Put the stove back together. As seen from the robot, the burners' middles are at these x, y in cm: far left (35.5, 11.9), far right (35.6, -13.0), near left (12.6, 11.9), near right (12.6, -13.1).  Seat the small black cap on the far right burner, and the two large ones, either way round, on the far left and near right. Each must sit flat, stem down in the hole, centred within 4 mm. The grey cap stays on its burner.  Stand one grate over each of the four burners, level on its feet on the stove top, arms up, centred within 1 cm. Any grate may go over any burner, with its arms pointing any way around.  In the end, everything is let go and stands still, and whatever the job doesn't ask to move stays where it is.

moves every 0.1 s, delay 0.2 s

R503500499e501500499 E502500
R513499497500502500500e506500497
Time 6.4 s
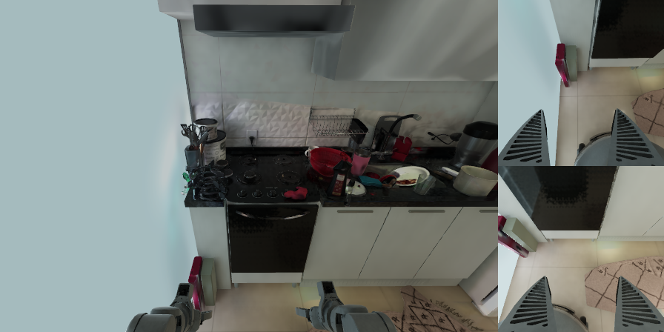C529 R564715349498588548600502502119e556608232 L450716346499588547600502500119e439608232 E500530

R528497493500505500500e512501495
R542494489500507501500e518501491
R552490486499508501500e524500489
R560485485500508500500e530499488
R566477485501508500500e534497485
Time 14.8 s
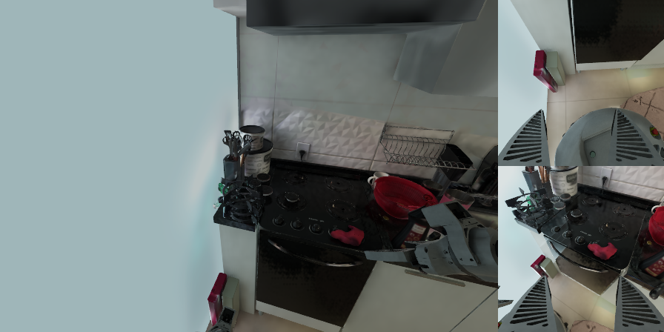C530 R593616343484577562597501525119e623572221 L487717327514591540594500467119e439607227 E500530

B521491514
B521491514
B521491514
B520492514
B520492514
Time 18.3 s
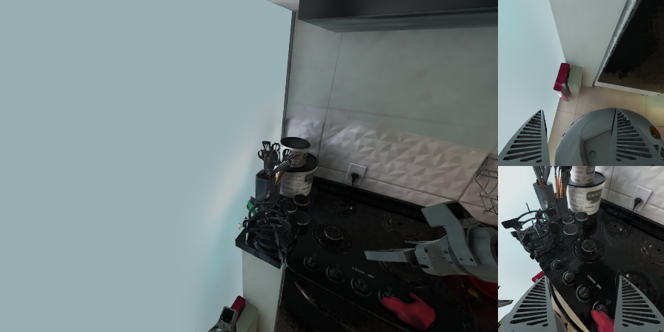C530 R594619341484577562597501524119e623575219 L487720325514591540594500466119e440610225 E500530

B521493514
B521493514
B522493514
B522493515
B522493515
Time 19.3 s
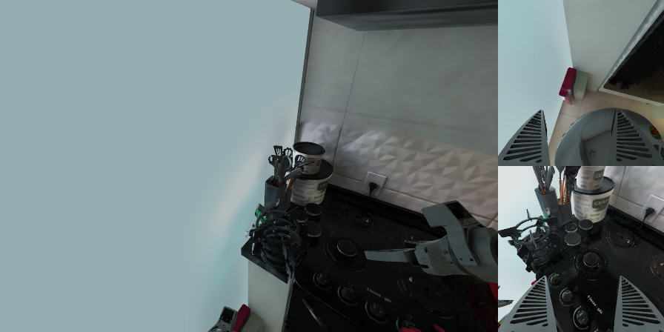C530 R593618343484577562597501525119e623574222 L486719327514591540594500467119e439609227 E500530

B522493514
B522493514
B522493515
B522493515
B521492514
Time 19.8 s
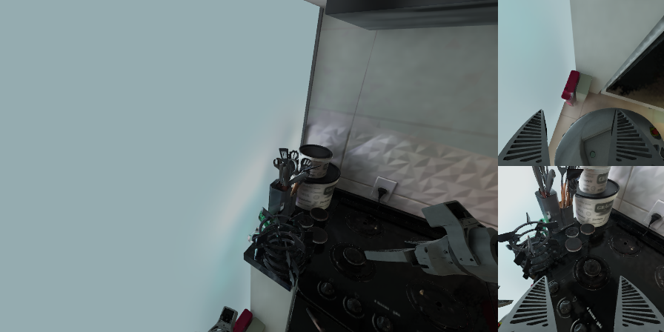C530 R593619342484577562597501525119e623575221 L487720327514591540594500467119e439610227 E500530

B521492514
B521492514
B521493514
B522493515
B517494510
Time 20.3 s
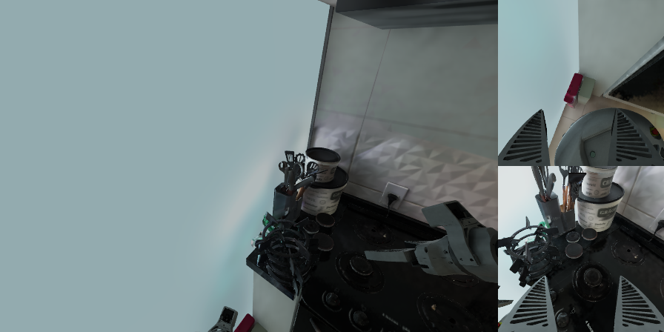C530 R591619342484577562597501525119e621575220 L484720326514591540594500467119e437610226 E500530

B512496506
B508497503
hold
hold
hold
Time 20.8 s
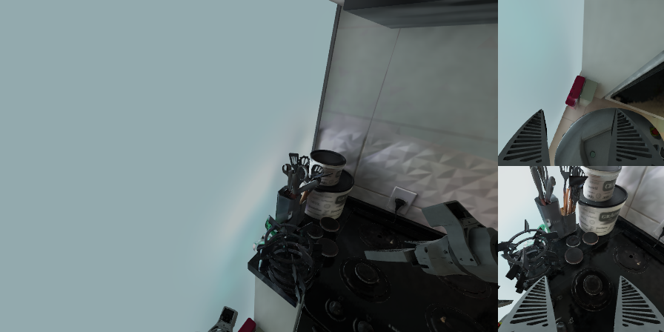C530 R592617344484577562597501525119e622573222 L486718329514591540594500467119e438608228 E496533

E371594
E371594
E415551
E479511
hold
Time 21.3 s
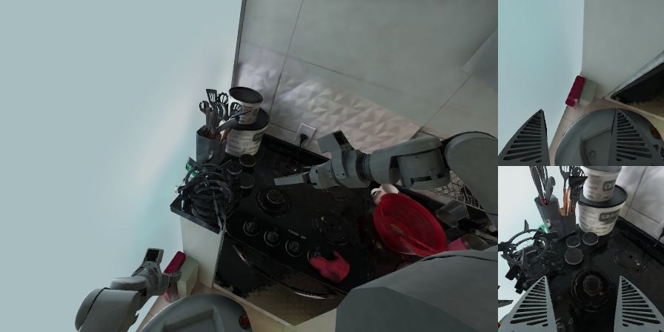C543 R553612364465577553584501554119e620568259 L457713316500591542600500498119e444603206 E478547

hold
R496502499e500501501
R485507498498495501500e499500508
R470514494495490502500e498499518
R463518493494486502500e497497527
R462522490493484501500e497494531
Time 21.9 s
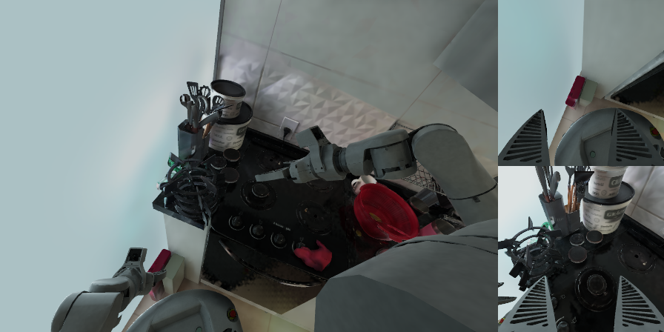C544 R540617362458579545576504565119e620569268 L453714310498591542600500505119e448604199 E474548

R467526486491483499500e496490535
R477528484490483497500e496487536
R489527485491485495500e496485533
R500525487492487494500e497484529
R508520490493490494500e498484524
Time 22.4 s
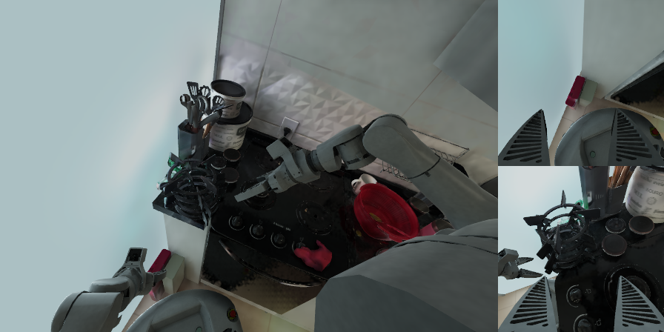C544 R527634352451586515554516582119e618565281 L453714310498591542600500505119e448604199 E474548

R511515494494493494500e498486519
R508508498497495496500e498491513
R503500503e499496506
R500499502
hold
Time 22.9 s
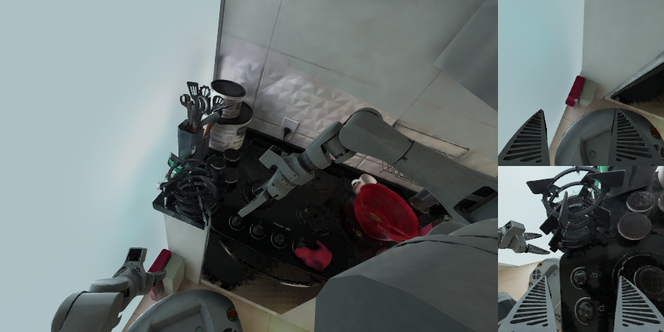C544 R531641347457590502546520587119e617560289 L453714310498591542600500505119e448604199 E474548

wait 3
R497499507501501501500e499502501
R492499522502502505500e497506502
R487498543505502509500e494510504
R483496559509502511500e491514506
R482495569511501512500e488518509
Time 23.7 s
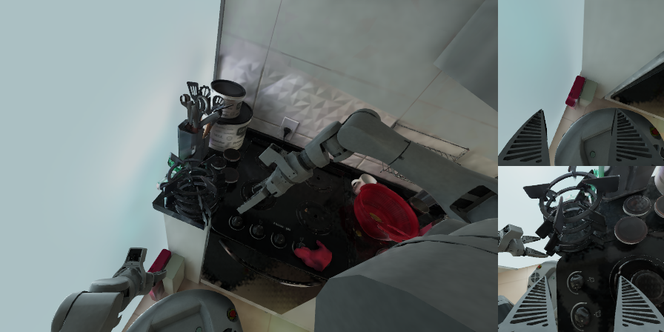C544 R528642355452588505546520587119e616562291 L453714310498591542600500505119e448604199 E474548

R483496569512497512500e484519512
R484497564513493511500e482518515
R486500553512490508500e480516517
R488504539511487504500e479514519
R490506528510486501500e480511519
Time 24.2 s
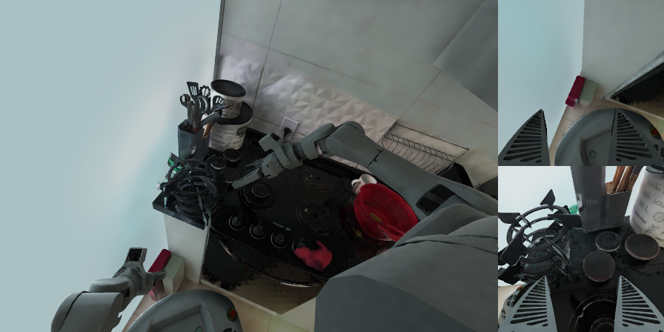C544 R522646383438577514535511593119e609570296 L453714310498591542600500505119e448604199 E474548

R492508518508486500500e482507517
R495507510505488499500e486505514
R497502507503493499500e491502510
R497498505502497500500e496501504
R498498502
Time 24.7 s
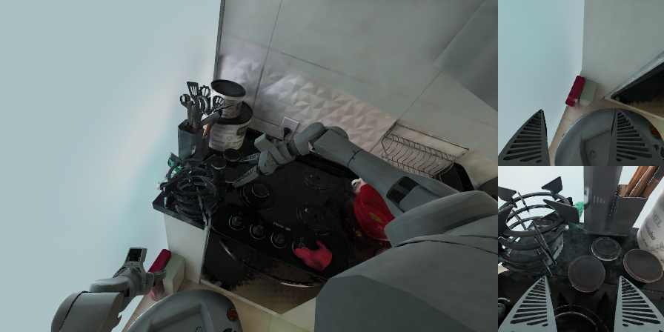C544 R520652390437577508514501599119e601574302 L453714310498591542600500505119e448604199 E474548

hold
hold
hold
R495504502500501500472
R492509503500501500473
R491512503500501500490
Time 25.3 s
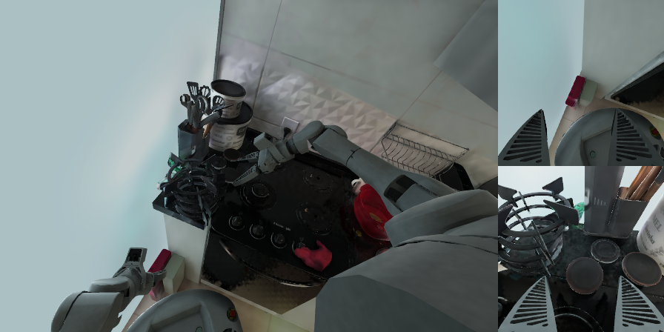C544 R519652390436577508513500599102e600575303 L453714310498591542600500505119e448604199 E474548

R491511504
R490510503
R490509504
R492507503
R494505503
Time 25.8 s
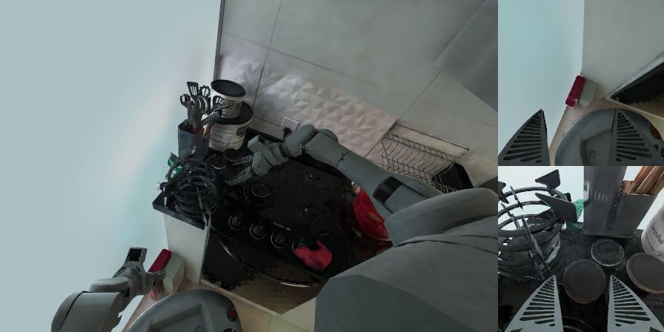C544 R515658391437577509514500599090e596578304 L453714310498591542600500505119e448604199 E474548

R495506502
R496504501
R498501501
hold
hold
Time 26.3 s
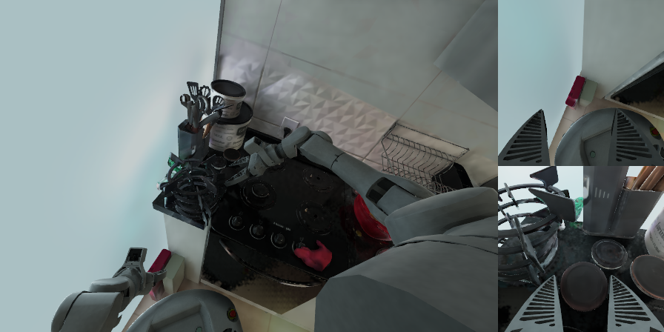C544 R512660392436577509514500599090e594579305 L453714310498591542600500505119e448604199 E474548

hold
R500501500500501500468
R500501500500501500468
R501501499499500500478
R501501499499500500478
R501501500500500500478
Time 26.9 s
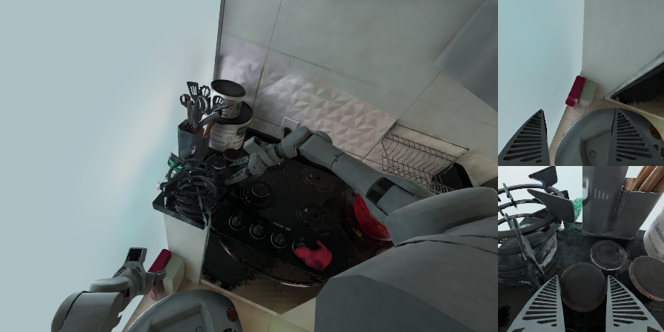C544 R512660392436577509514500599081e594579305 L453714310498591542600500505119e448604199 E474548

R503497498
R507494496
R508490497
R508488499
R507486499
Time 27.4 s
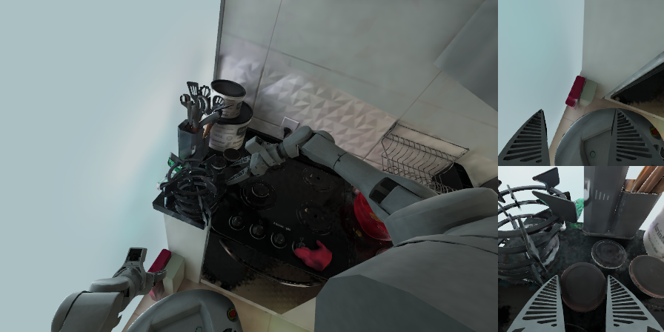C544 R514658391436577509514500599081e596578304 L453714310498591542600500505119e448604199 E474548

R507486499
R506488498
R504493499
R502498499
hold
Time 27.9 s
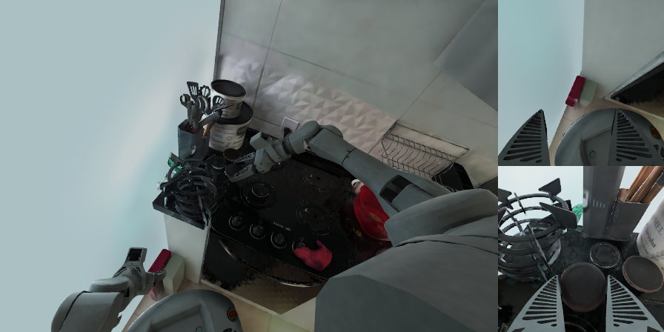C544 R517652391437577509514499599081e599575304 L453714310498591542600500505119e448604199 E474548

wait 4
R505499508500504500490e500499500
R520498529500515499490e501498500
R544499552499527498490e502497501
R568503560498535496490e502496501
R588507555496539494490e503496501
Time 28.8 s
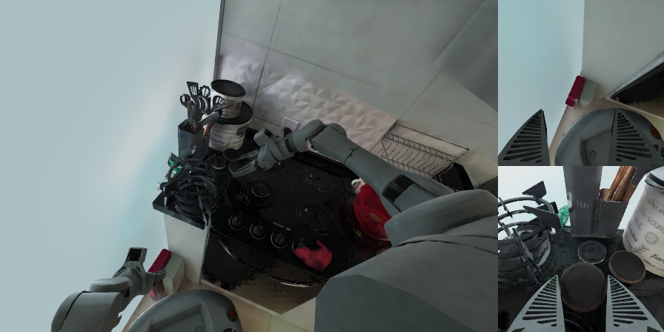C544 R525650402440577521534500594081e600574304 L453714310498591542600500505119e448604199 E474548

R597511538493538493490e503496500
R593513518492534492490e503496500
R576511504493526493490e503497499
R548510496495515495490e502498499
R520506496497506498490e501499499
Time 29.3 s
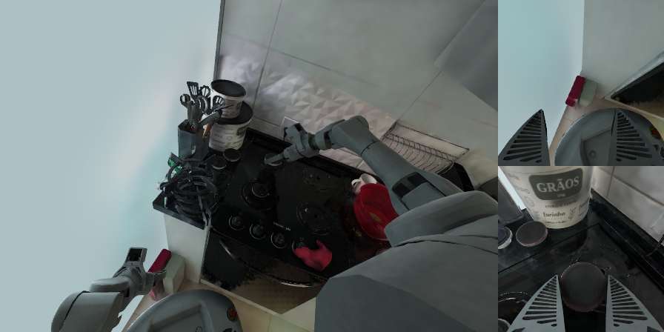C544 R568653420470585543582500557081e601572304 L453714310498591542600500505119e448604199 E474548

R505502499
hold
hold
hold
R496500505
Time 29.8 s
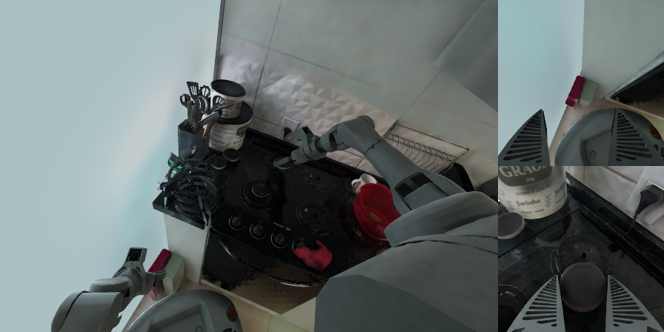C544 R573655419474587542585500553081e601572305 L453714310498591542600500505119e448604199 E474548

R494501510
R492500515
R491498516
R491497516
R491498516
R490498517
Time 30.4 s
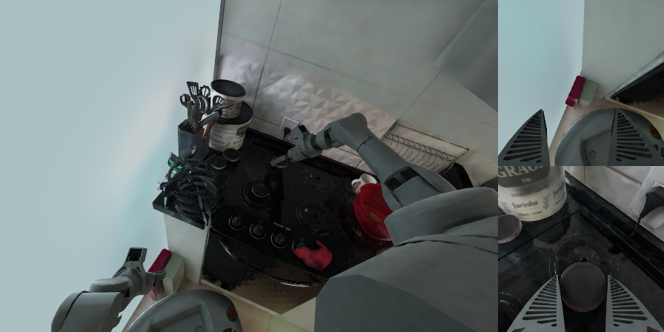C544 R571657424474587541585500552081e596573309 L453714310498591542600500505119e448604199 E474548

R490497517
R491497516
R491497514
R492497512
R493499510
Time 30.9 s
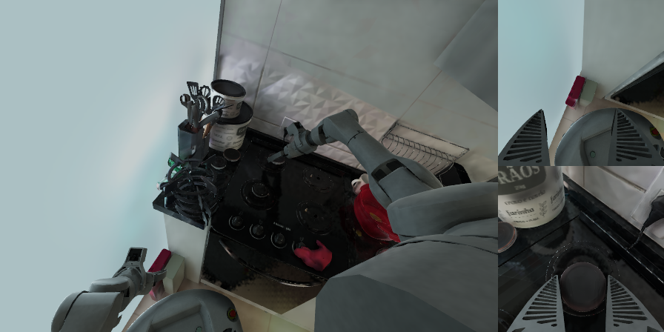C544 R567657430474587541585501552081e590573314 L453714310498591542600500505119e448604199 E474548

R494501509
R494502509
R495501508
R496501506
R497503504
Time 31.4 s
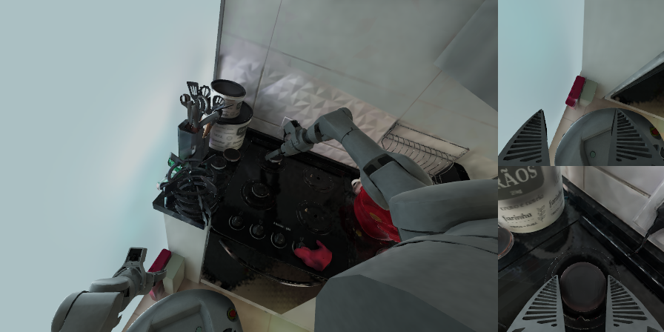C544 R565658433474587542585501552081e586572317 L453714310498591542600500505119e448604199 E474548

R498503503
R498503502
R498504502
R498503501
R498503501
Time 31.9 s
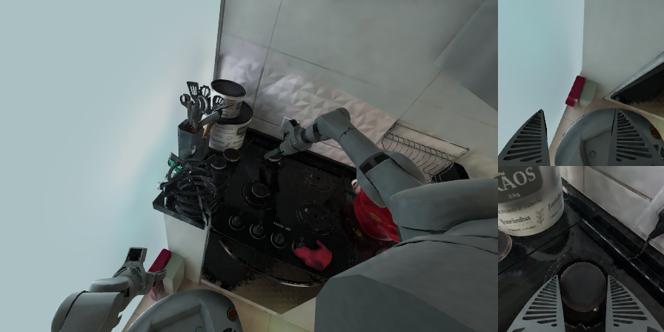C544 R564659435473587542585500552081e585572318 L453714310498591542600500505119e448604199 E474548

R498503502
R498502501
R498501502
R498501502
R498501503
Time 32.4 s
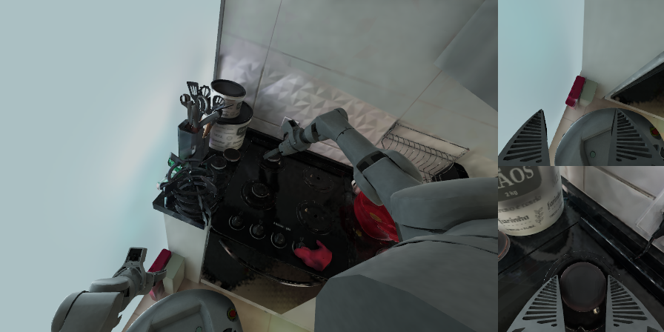C544 R564660435474587542585501552081e583573319 L453714310498591542600500505119e448604199 E474548

R499500502503500501490
R499500501505500502490
R499501499505500502490
R500501499505499502490
R500501498505499503490
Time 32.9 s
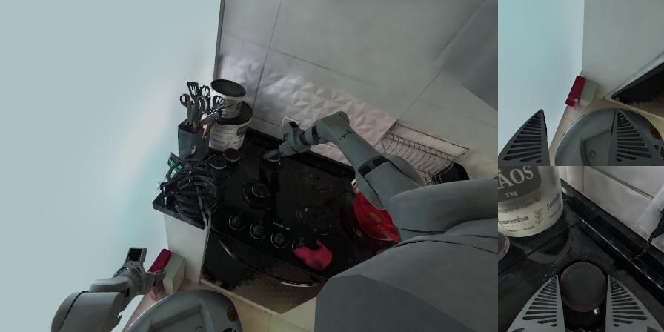C544 R564660435472585546586500551081e586574316 L453714310498591542600500505119e448604199 E474548

R500502498504499503490
R501502498504500502490
R501501498505500502490
R501502497505499503490
R501503497504499502490
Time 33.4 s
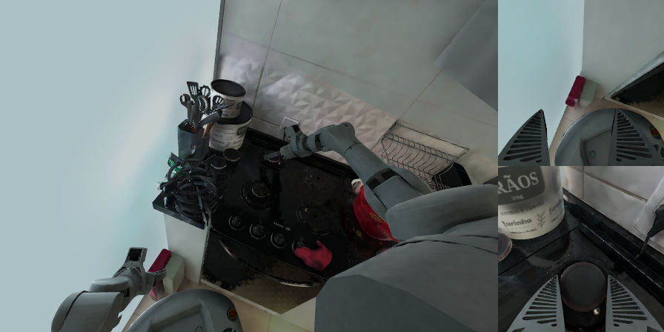C544 R564660435468579552586500552081e590577310 L453714310498591542600500505119e448604199 E474548

R501502498
hold
hold
hold
R500501500
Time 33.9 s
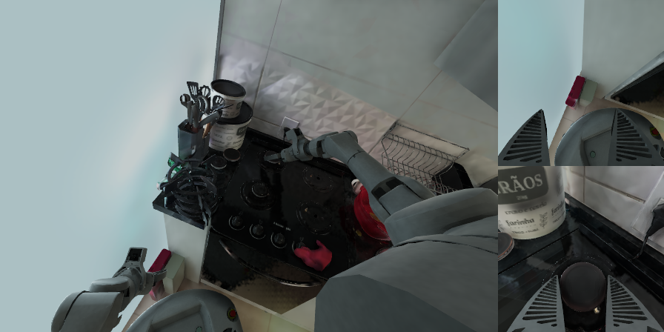C544 R565661434466577554585500553081e593579306 L453714310498591542600500505119e448604199 E474548

R500502499
R500502499500500500514
R500502499500501500512
R500501499500501500510
hold
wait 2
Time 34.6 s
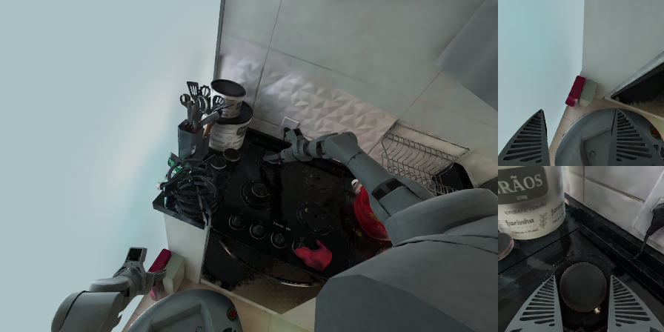C544 R564661434467577555585500552091e593579306 L453714310498591542600500505119e448604199 E474548

R502495498
R503490496
R505488495
R505488494
R504490494
R504490494
